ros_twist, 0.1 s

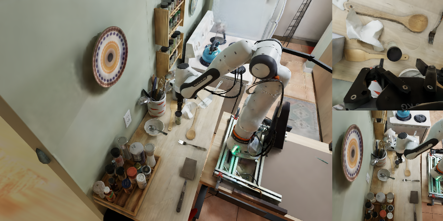R 429 -38 175, -1 1 -100, -31 95 1, 79. Camera 134 843 1193, 27 -60 -75, -91 -42 0

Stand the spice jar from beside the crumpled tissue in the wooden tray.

twist: {linear: {x: 0.001, y: -0.001, z: 0.004}, angular: {x: 0.00, y: -0.04, z: 0.01}}
gripper: {position: 0.079}
